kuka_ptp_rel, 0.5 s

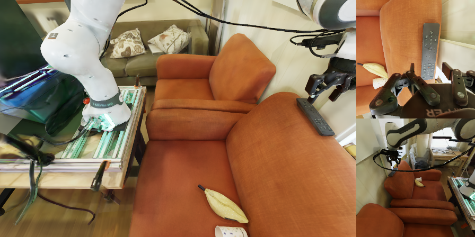R joints 2 43 -15 -71 12 121 77, 774 -98 490, 12 0 -99, 99 1 12, 62. Camera 314 -474 816, -3 68 -74, 100 1 -3

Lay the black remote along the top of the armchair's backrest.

END
